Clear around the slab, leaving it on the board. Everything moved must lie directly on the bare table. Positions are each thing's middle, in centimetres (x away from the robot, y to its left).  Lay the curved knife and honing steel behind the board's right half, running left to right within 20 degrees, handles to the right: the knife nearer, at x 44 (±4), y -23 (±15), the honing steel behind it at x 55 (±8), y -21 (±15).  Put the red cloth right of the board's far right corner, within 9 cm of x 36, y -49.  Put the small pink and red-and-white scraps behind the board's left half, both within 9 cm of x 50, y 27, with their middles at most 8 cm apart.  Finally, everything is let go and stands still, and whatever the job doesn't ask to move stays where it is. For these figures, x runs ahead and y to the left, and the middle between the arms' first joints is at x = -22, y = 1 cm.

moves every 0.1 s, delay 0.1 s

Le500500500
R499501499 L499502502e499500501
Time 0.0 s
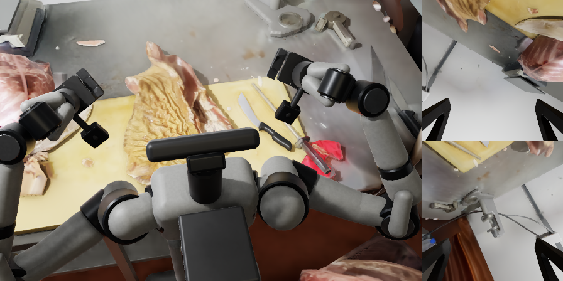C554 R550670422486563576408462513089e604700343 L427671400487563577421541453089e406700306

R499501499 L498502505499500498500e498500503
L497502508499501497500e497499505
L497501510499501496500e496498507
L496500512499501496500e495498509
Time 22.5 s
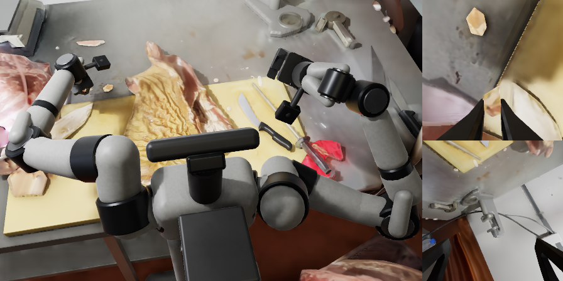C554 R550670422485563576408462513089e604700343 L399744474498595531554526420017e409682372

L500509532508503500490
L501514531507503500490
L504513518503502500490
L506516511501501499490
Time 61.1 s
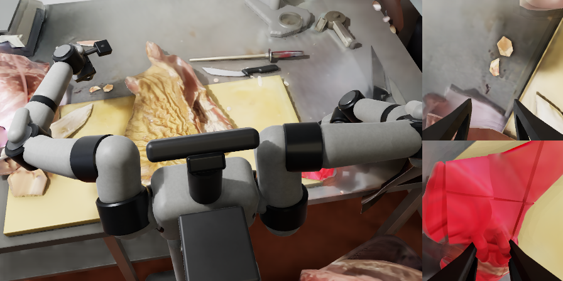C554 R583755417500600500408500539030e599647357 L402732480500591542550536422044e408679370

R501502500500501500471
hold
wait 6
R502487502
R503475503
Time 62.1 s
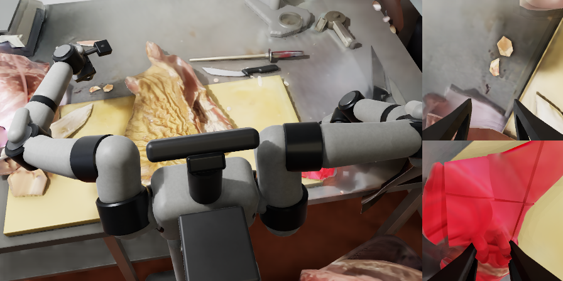C554 R583755417500600500408500540030e599647357 L402732480500591542550536422044e408679370

R503465507
R504460512
R504463516503501500490
R506466518504502499490
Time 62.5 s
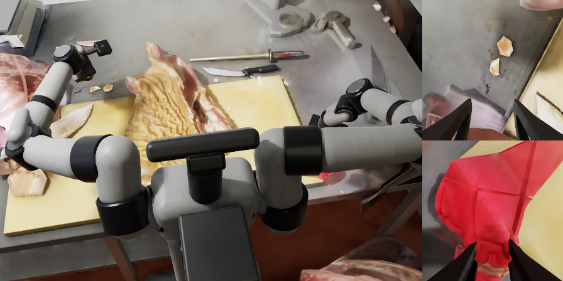C554 R584743420500600500409500541030e599644354 L402732480500591542550536422044e408679370

R506472525505504499490
R505477529506505500490
R505485533507507500490
R501490536507507500490
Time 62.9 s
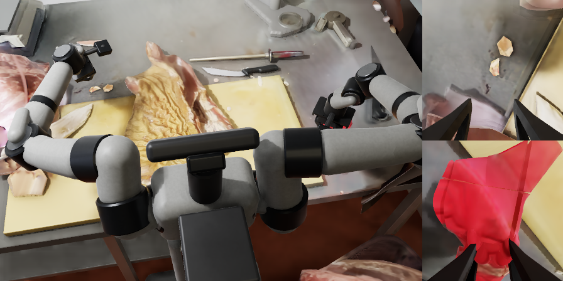C554 R588735430501600507412497548030e599643355 L402732480500591542550536422044e408679370

R501493537507507500490
R502496536507506500490
R501498535507507501490
R501497536507507501490
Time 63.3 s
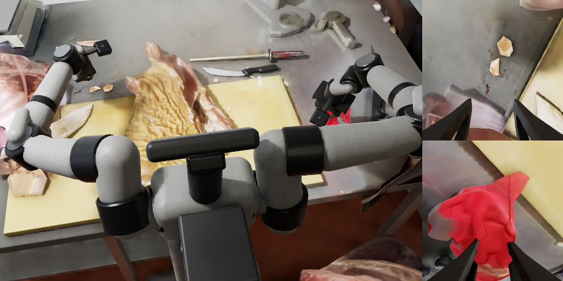C554 R590733444503599516418494557030e598645361 L402732480500591542550536422044e408679370

R500496536507507501490
R500495537508507501490
R500496537508507501490
R500498536507507501490
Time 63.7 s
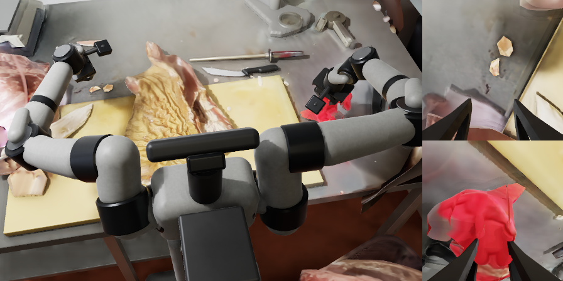C554 R591733456505597524424488564030e597647367 L402732480500591542550536422044e408679370

R500501536507506501490
R500503536507506501490
R502505535507506500490
R502507534507506500490
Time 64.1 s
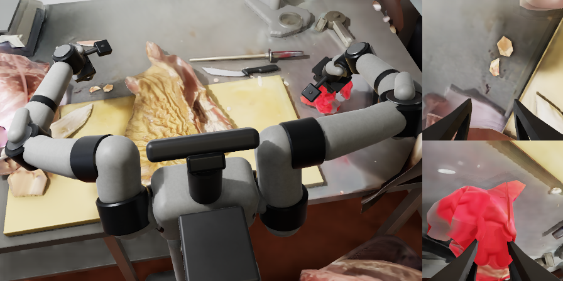C554 R594735472508594533433481571029e595652376 L402732480500591542550536422044e408679370

R502510533506506501490
R503512532506505501490
R504514531506505500490
R504515531506505500490
